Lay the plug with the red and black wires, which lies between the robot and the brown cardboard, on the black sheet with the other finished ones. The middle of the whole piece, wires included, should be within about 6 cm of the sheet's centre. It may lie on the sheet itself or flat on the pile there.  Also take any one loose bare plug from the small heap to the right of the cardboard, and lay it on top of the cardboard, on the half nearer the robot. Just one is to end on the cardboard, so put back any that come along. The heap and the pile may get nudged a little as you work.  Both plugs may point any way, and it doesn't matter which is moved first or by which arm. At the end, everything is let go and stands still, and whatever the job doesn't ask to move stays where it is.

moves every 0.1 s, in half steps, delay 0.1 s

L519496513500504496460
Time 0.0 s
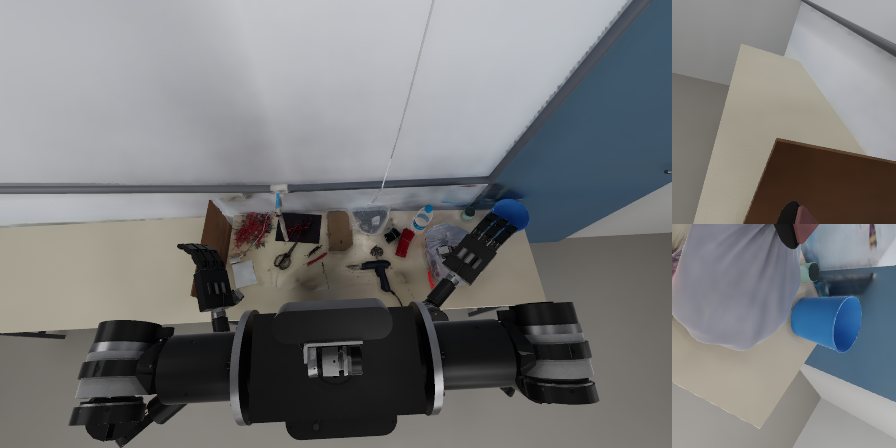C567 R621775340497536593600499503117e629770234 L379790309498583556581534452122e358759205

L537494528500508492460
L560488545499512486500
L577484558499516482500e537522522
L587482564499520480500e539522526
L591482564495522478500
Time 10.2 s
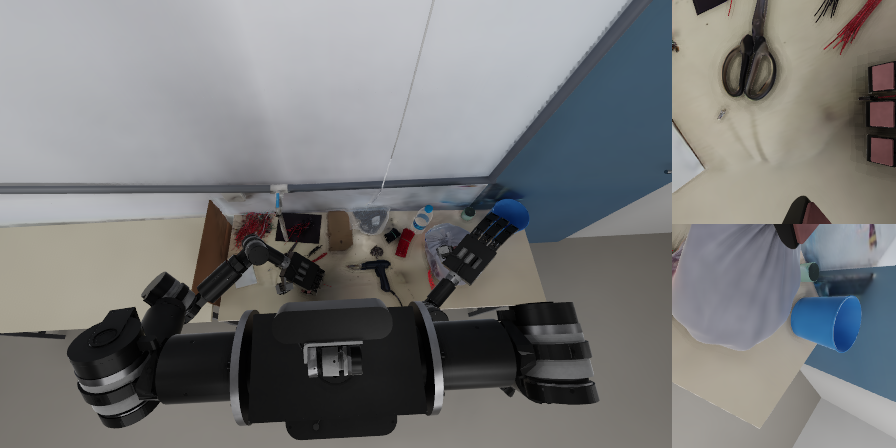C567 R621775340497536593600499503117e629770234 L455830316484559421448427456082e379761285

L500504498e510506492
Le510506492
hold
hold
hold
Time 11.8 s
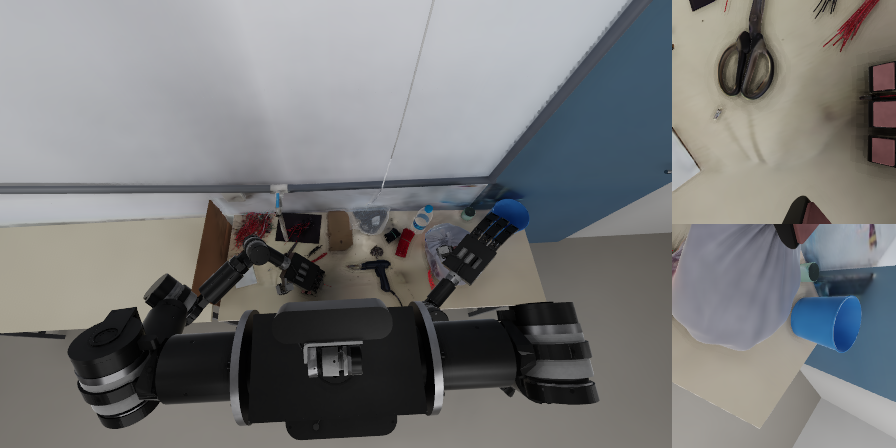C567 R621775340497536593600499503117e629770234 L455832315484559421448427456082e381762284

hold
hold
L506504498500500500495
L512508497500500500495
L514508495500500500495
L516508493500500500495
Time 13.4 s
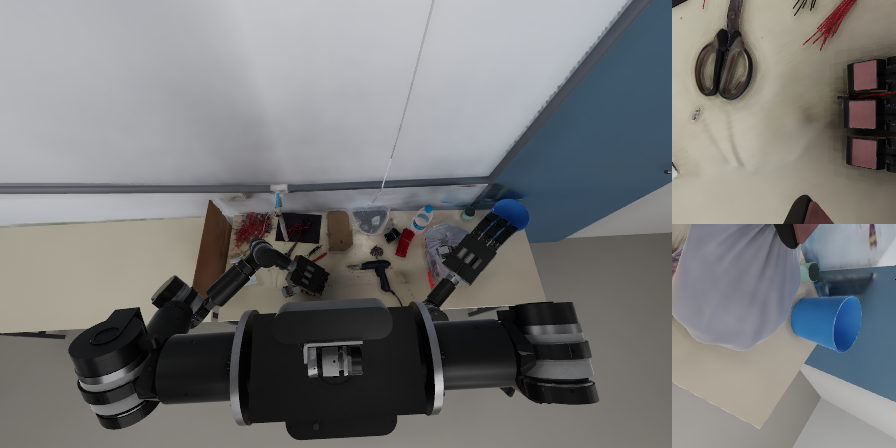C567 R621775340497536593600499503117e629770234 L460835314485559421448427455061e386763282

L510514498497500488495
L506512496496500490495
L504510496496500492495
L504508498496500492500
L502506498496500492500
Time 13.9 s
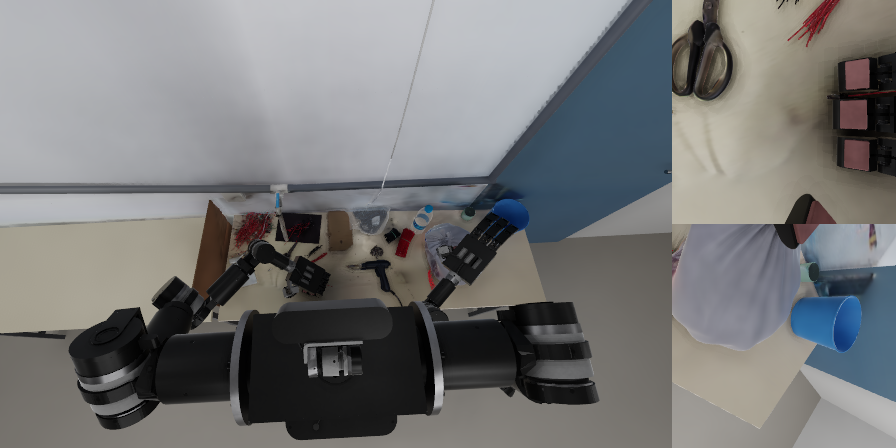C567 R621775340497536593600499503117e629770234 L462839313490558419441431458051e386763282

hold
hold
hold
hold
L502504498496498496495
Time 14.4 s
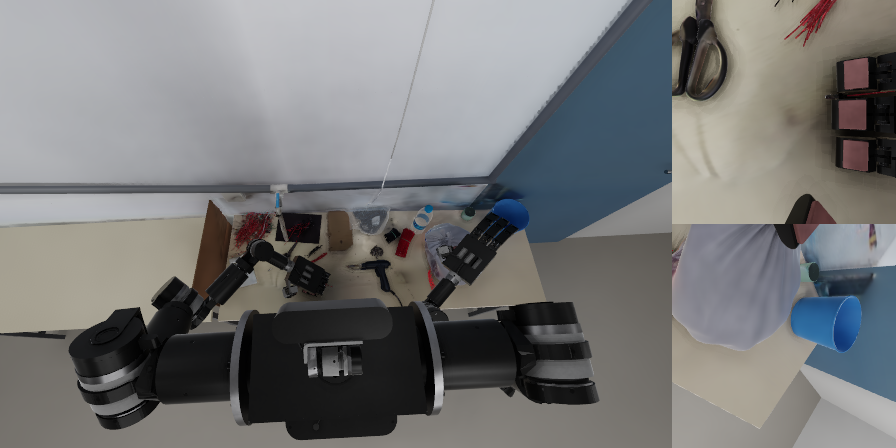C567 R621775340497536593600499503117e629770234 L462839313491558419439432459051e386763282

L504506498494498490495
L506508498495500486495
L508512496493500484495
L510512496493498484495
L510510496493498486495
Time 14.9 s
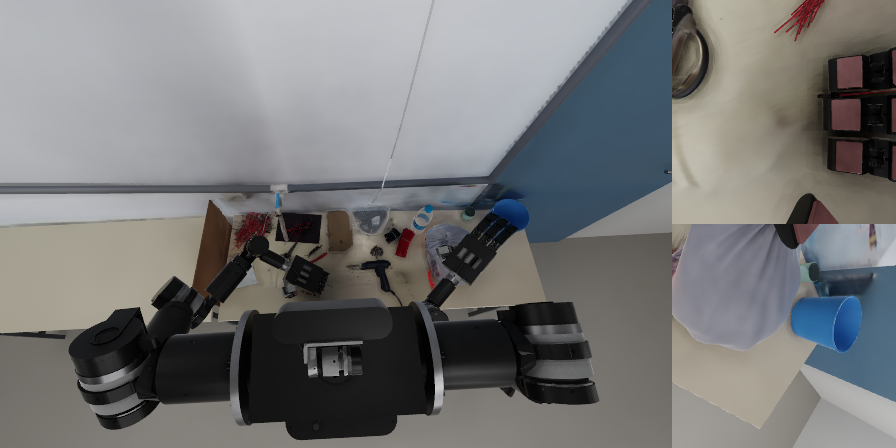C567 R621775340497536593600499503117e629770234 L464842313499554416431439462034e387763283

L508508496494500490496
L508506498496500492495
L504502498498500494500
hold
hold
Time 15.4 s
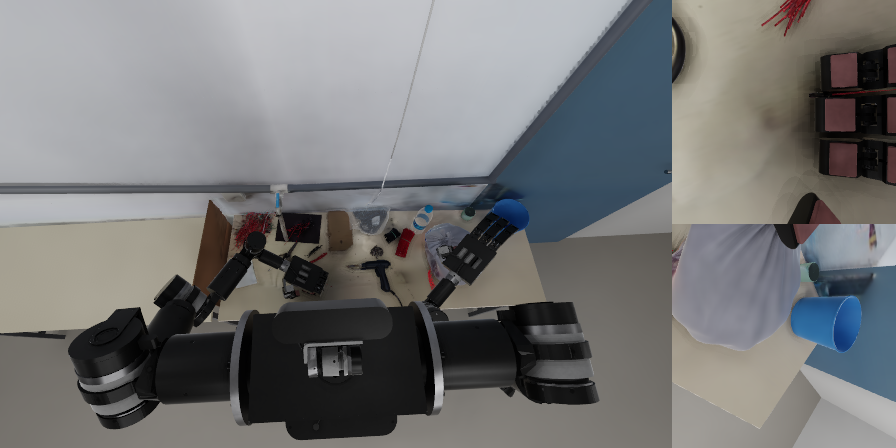C567 R621775340497536593600499503117e629770234 L466843312503551414427443463030e389762284

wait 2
L502480500500500502500
L502462502500500504500
L505462516502500504500
L511462529504500504500
L507478520
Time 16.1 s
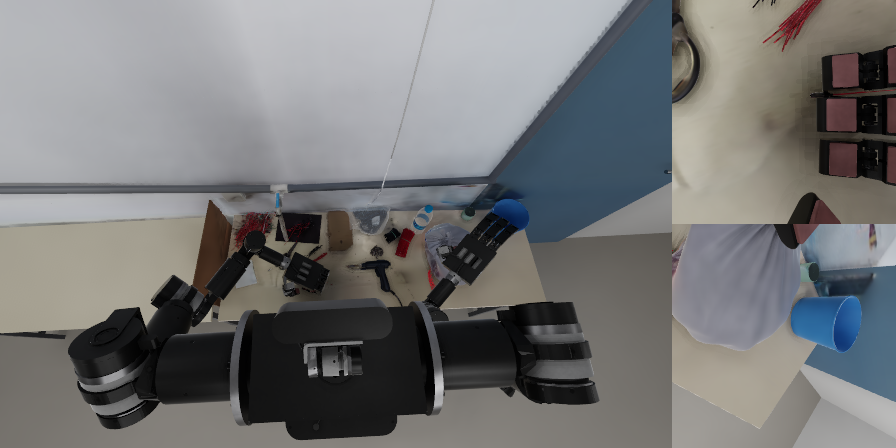C567 R621775340497536593600499503117e629770234 L467836314501551414429440463030e387762284

L502496506
hold
hold
L504498506502490498500
L505498514506482498500
L507500522508472498500
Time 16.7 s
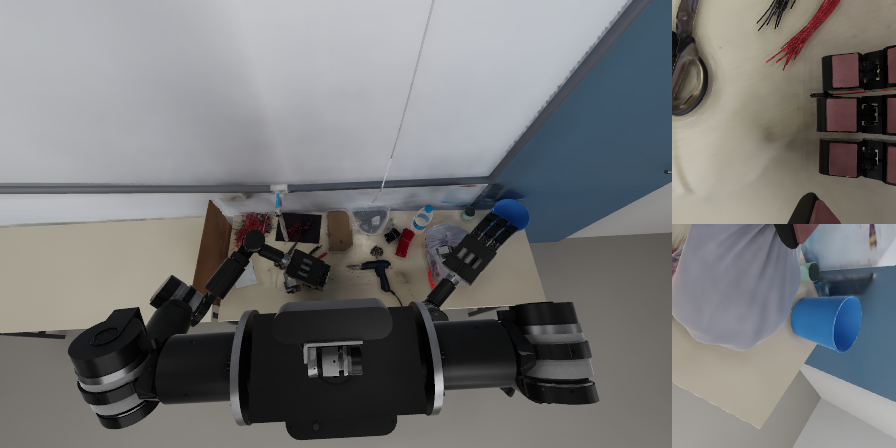C567 R621775340497536593600499503117e629770234 L468834317508554416431442456030e385763281

L511500529510462496500
L510502533512460499500
L510502535514460501500
L510500539514458501500
L510500543512458501500
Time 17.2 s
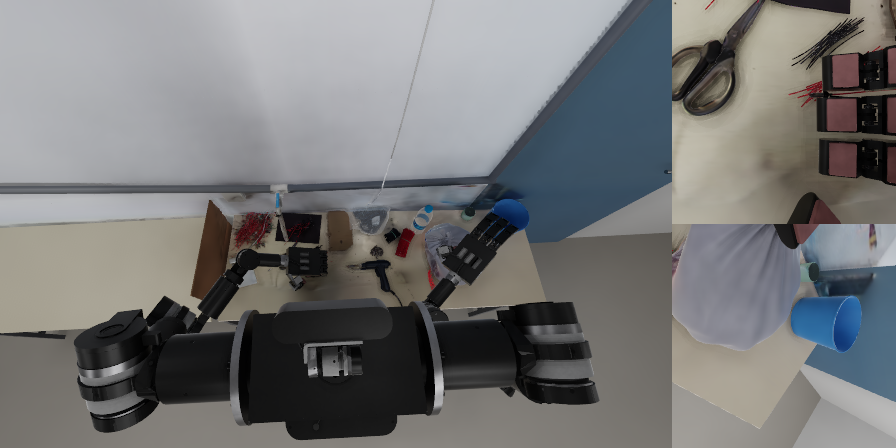C567 R621775340497536593600499503117e629770234 L471834327536563431452449429030e382768267

L508502548512458503500
L503504554514458503500
L493508568512460505500
L482510577510462504500
L474512583510466504500
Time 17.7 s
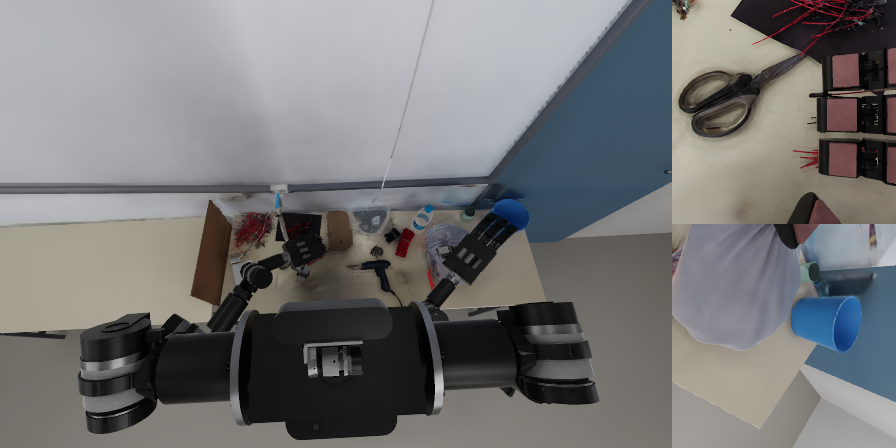C567 R621775340497536593600499503117e629770234 L470835347558572462491459409030e392771256

L468516581506468504500
L473518567504476504500
L480524549502486504500
L484524533500494504500
L489522519
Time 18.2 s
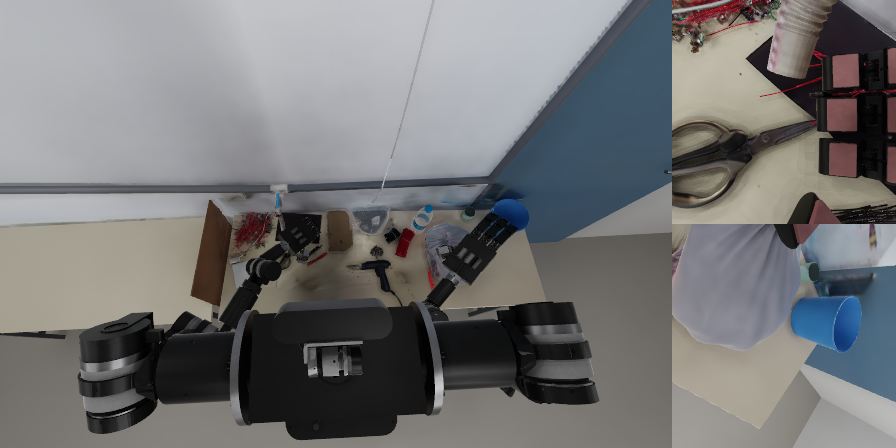C567 R621775340497536593600499503117e629770234 L463841363561575475510462408030e401770259

L496510510
hold
hold
hold
L491488488494496508516
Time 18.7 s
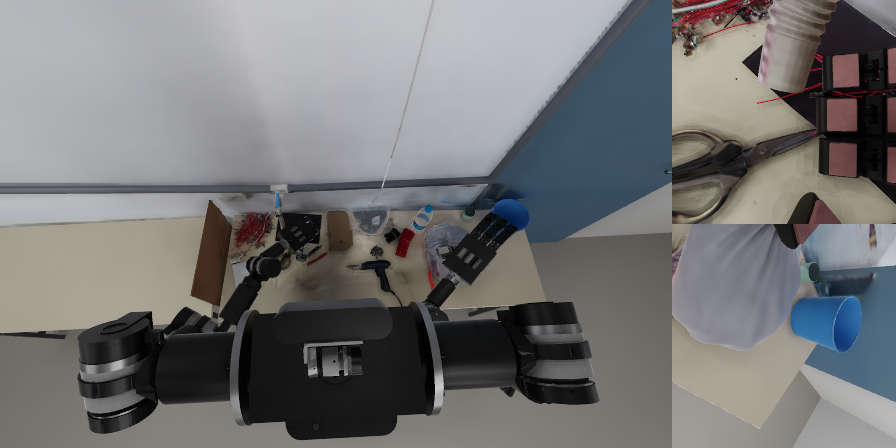C567 R621775340497536593600499503117e629770234 L462842364561575475510462408030e402769261

L483476473487494513516
L493484482494496508500
L500496498
hold
hold
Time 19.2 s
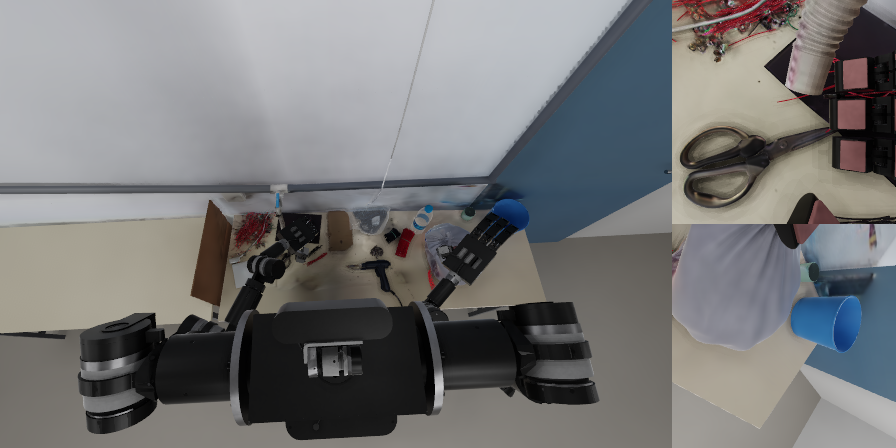C567 R621775340497536593600499503117e629770234 L460839361557578473515458411045e409768257

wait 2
L493482486489496512518
L485464471479490523518
L495476484489494514505
L502494498
hold
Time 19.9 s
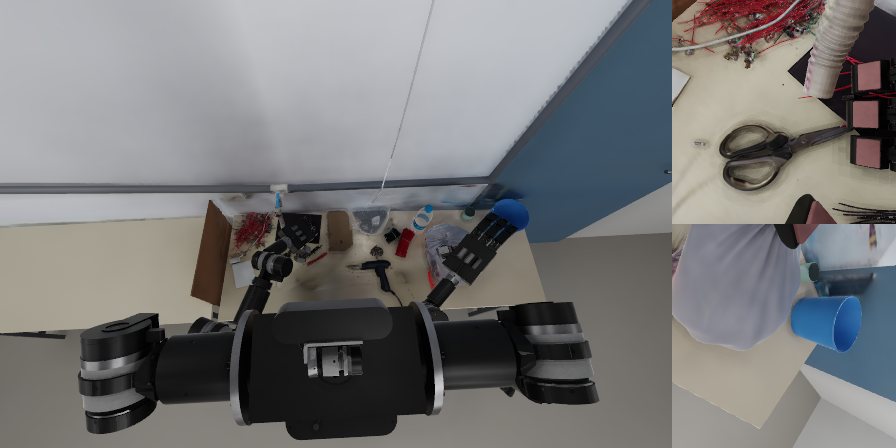C567 R621775340497536593600499503117e629770234 L458835357550580468523452415064e417766256

hold
L491488486498500504515
L481474471496498506515
L489484483
L498498498e490504502
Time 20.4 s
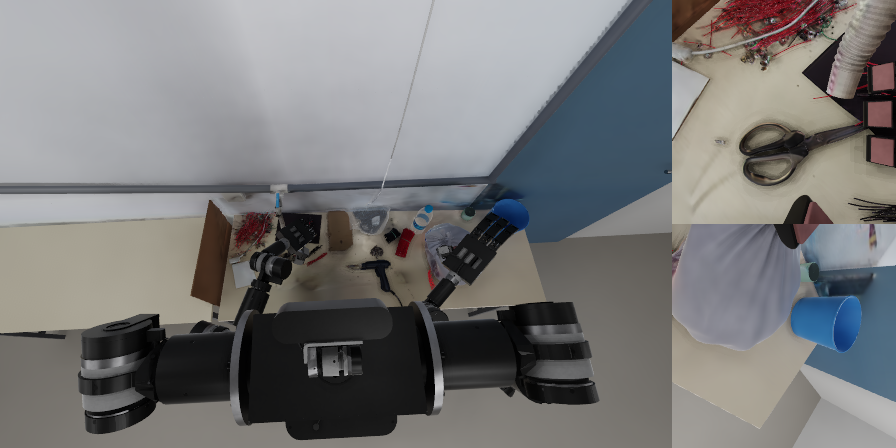C567 R621775340497536593600499503117e629770234 L456832354549581467525451417078e417767254

Le490504504
hold
hold
hold
hold
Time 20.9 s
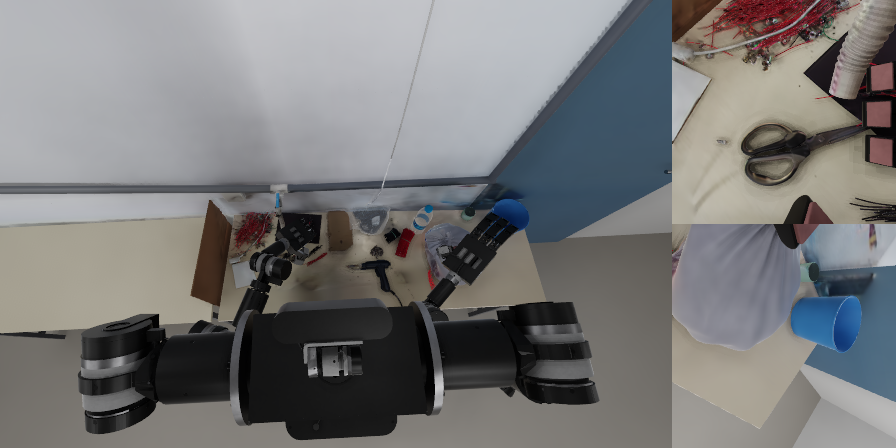C567 R621775340497536593600499503117e628770234 L456832354549581467525451417078e416767254

hold
R478494495496494502471 L496492494
R456488492492490504471 L492484490
R429478487488482505500 L499472486
R405472481484476505500 L505460480e485506489
R395472483482474505500 L508448456502502496500e476512465
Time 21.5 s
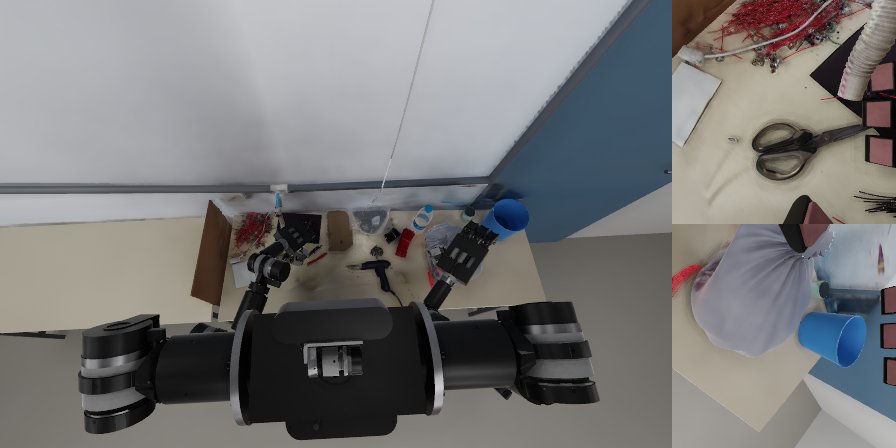C567 R609771338487543589599502514088e624770232 L455826351549581467525451417078e416767250

R387474485480474505500e427496474 L507442436506504496500
R388490489474474505500e417494476 L508452408506502494500
R392508493470472505500 L505460390506502494500
R402528501468476500500 L489460389504502494500
R408546508464478496500 L477456393502500492500
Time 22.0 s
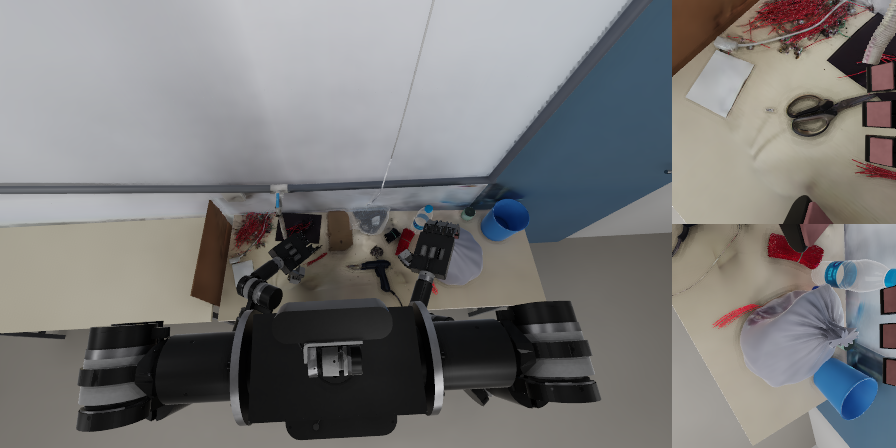C567 R577771335464567565591511539088e604769230 L456811326553579470519454413078e414767227

R415560514468482496500 L460458418504502494500e478482407
R425572516470488497500e440494531 L449462435e481482427
R441584517474494495500e450494534 L462474454
R451592516478498495500 L475484473502500498500
R459596514478502495500 L487492487
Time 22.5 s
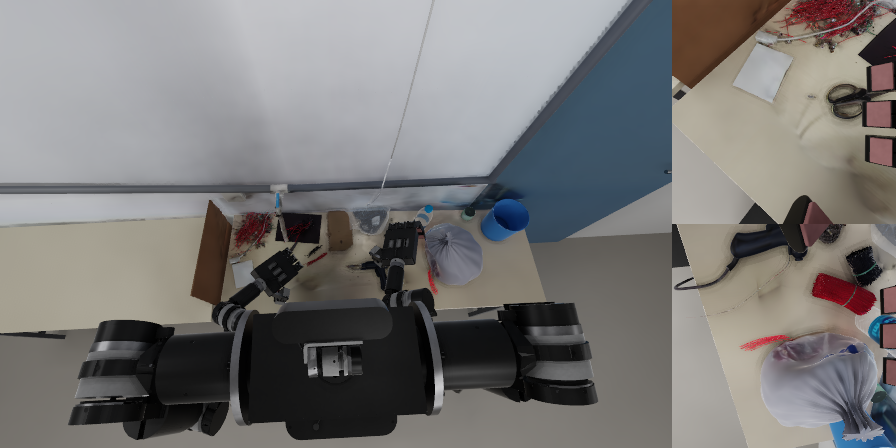C567 R558793338462583540588519544088e590768240 L446802311555578472517456412078e411763209

R465596516482504495500 L496500496e522490491
R469592517484504495500e485500557 Le534488494
R473590515484504495500e487500565
R481562515488502495500
R486540509492502498500
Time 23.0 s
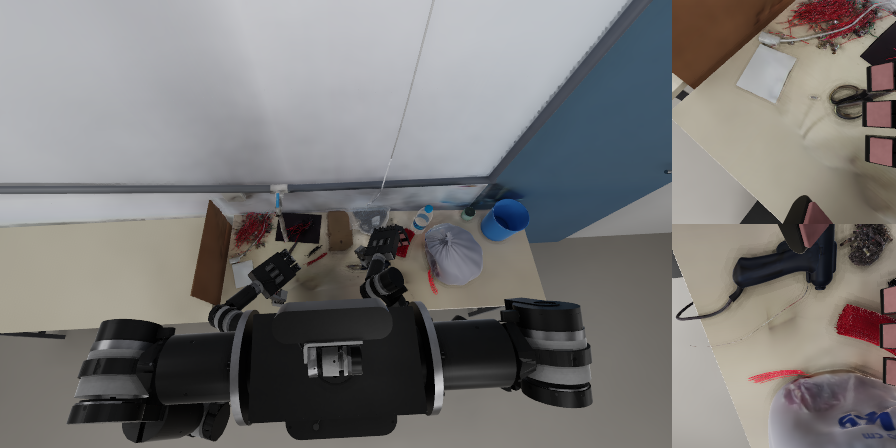C567 R550817342467590528590522537088e584767251 L446802310556578472517456412078e412762207

R492520504 Le518494499
Re506502510 Le518494499
Re508502508
hold
hold
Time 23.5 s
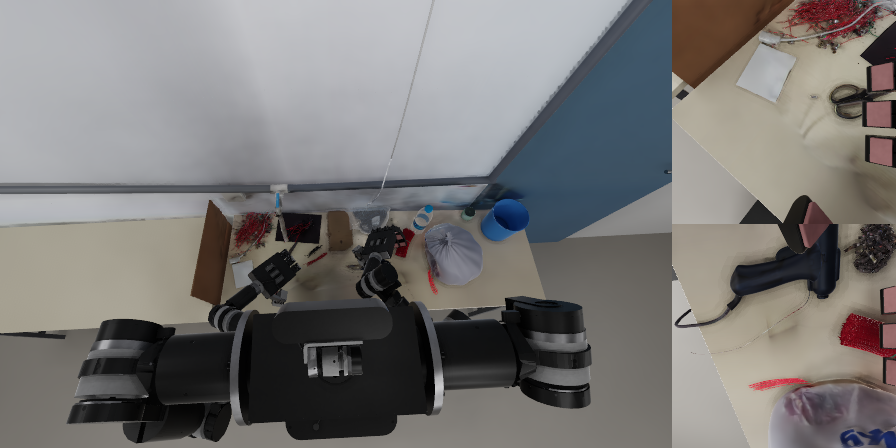C567 R549819342467590527590522537088e583767254 L446802310556578472517456412078e413761207

hold
hold
hold
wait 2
R482508503
R466518504500502500500
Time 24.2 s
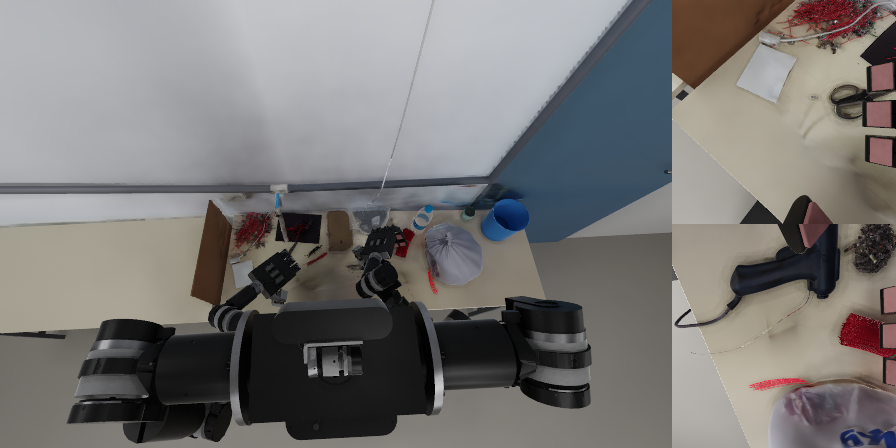C567 R547820343467590527590522536088e582766256 L446802310555578472517456412078e414761206

R456520506500504500500
R450522506e466482544
R458524504500502498500e478486543
R474524507
R486522503
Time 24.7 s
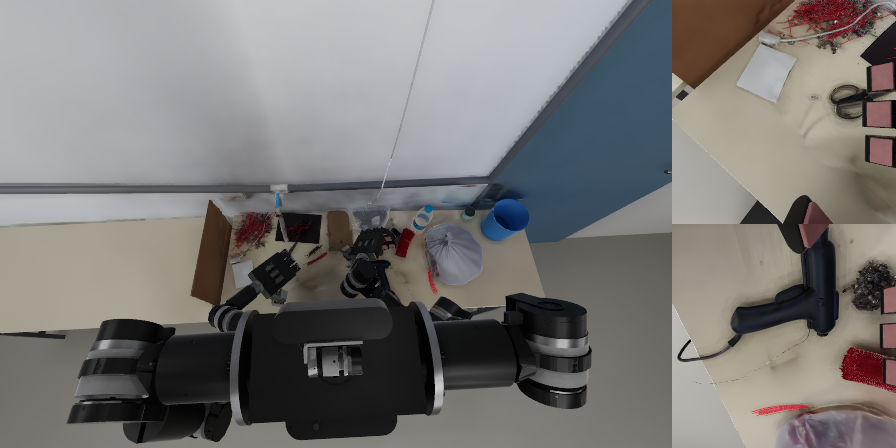C567 R537827344468590528592522534088e575763263 L446802310555578472517456412078e414761206

R494520500
R498510500
Re505502512
Re505502512
hold
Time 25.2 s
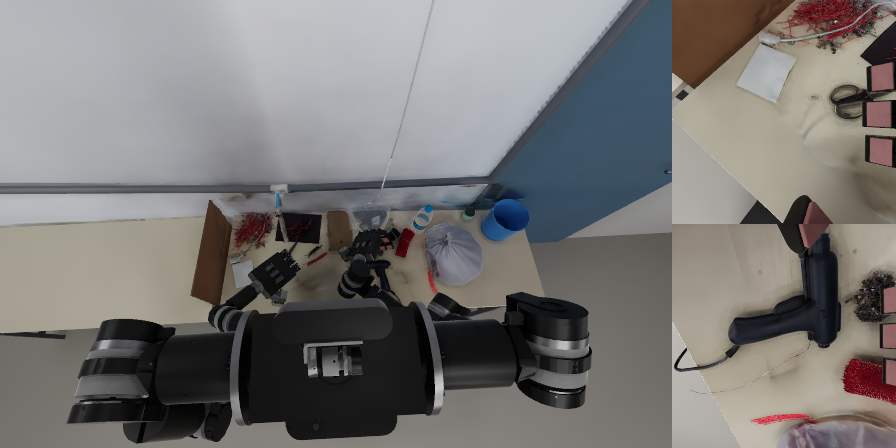C567 R536830344468591528592522534088e574762265 L446802310555578472517456412078e414761206

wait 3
R500502500
R500504500
R500504500
R500504500
R498504500e509502518
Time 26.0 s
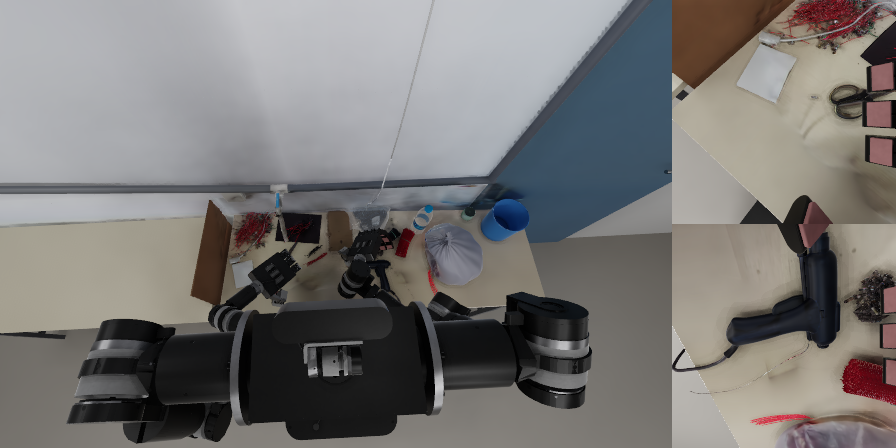C567 R536830344468591528592522534088e575762266 L446802310555578472517456412078e414761206

R498504500e511502521
R502504504
R502506502
R502504500
R500504500
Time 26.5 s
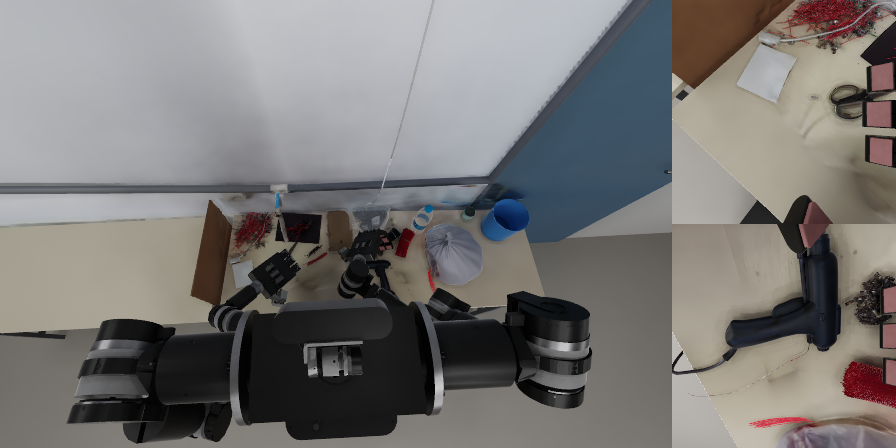C567 R536832344468591528592522534088e576762269 L446802310555578472517456412078e414761206

R500506500e507500514
Re509500516
R500500500
R500500500
hold
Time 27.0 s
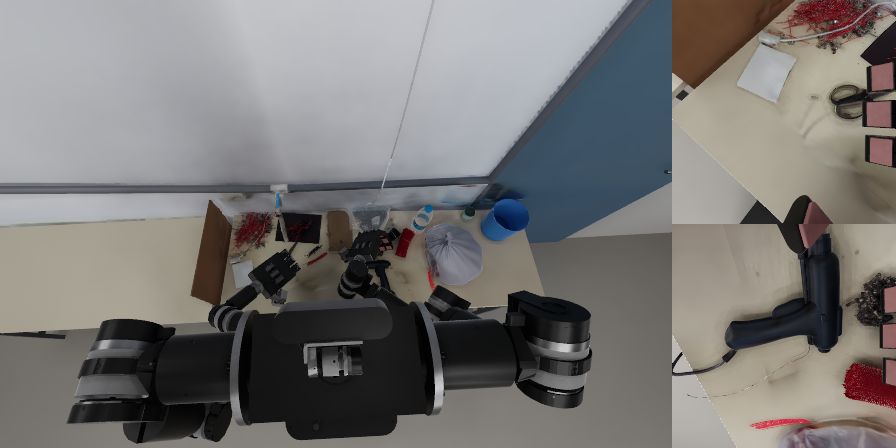C567 R536832344468591528592522534088e577762271 L446802310555578472517456412078e414761206

hold
R498498502
R496496502
R494496504
R494496506
R492498506
R492498504e499494520
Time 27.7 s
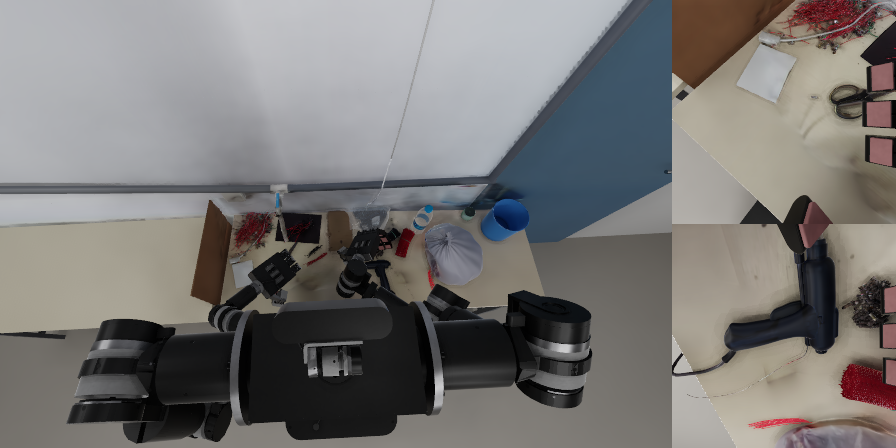C567 R534832345468591528592522534088e575761272 L446802310555578472517456412078e414761206

R492498504e499494522
R494498510
R492500506
R492500504
R494492504
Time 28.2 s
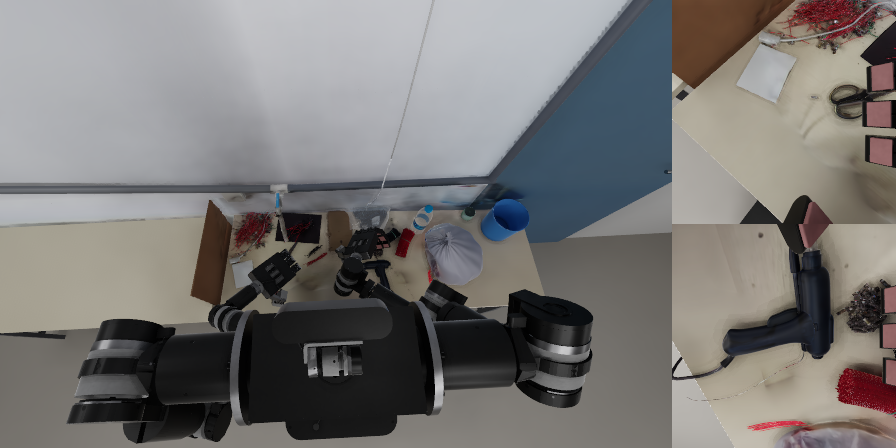C567 R532831346468591528592521534088e575760275 L446802310555578472517456412078e414761206

R496486502
R502484498
R508482496
R506492496
Re506500510
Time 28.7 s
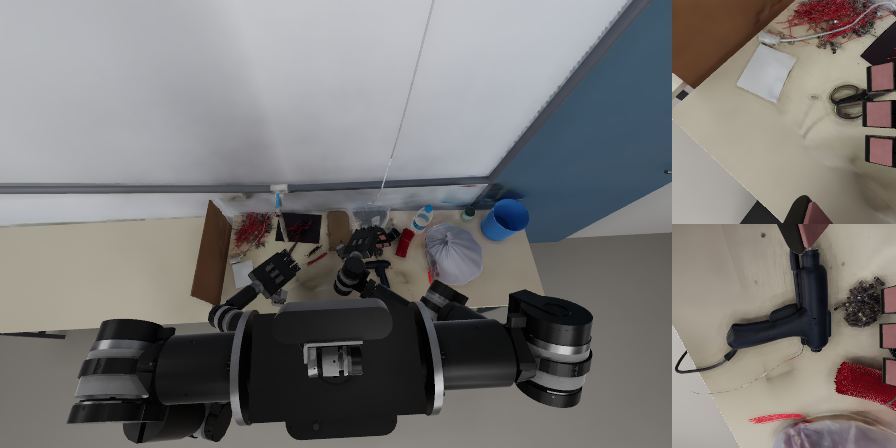C567 R533828346468591528592522534088e575761275 L446802310555578472517456412078e414761206

Re504500510
R500498504
hold
hold
hold
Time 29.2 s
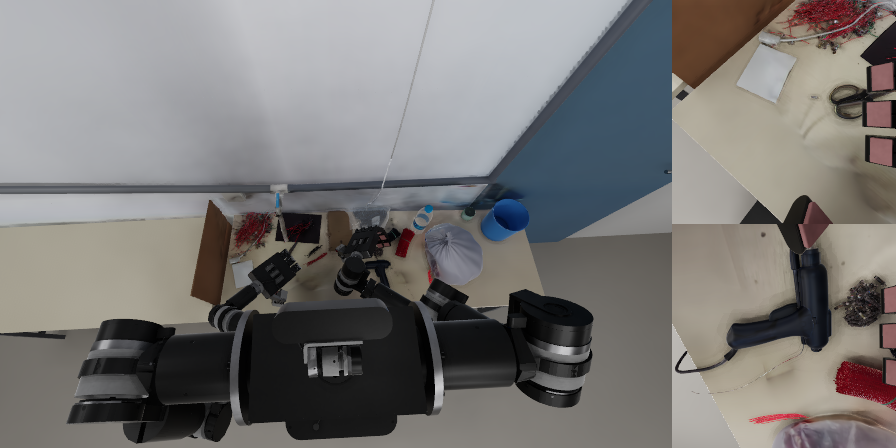C567 R533828346468591528592522534088e575760277 L446802310555578472517456412079e414761206

hold
R489492514499514512500
R479486527499528522500
R472478539501538530500
R468472548502546538500
R470474549506544540500
R472476547510544543500e507490530
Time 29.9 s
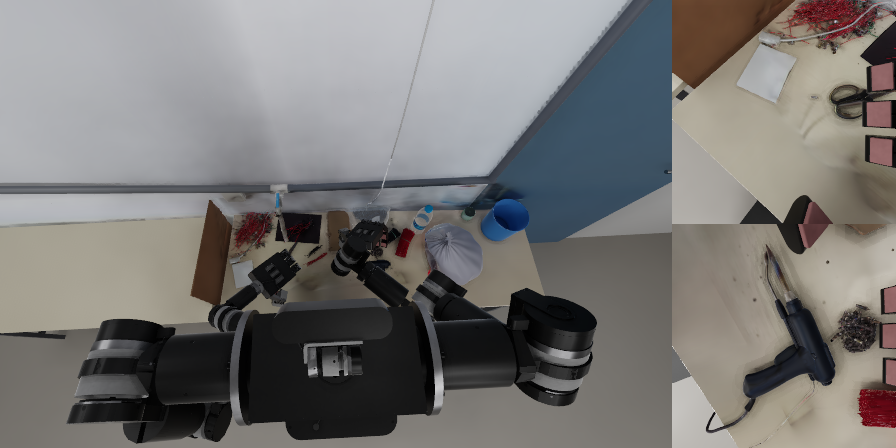C567 R525822356454576545586551500088e572756282 L446802310555578472517456412079e414761206

R476486537516532545500e536518508
R480494531524516545500
R487508515520508537500
R494512508517502527500
R498508504509500512500
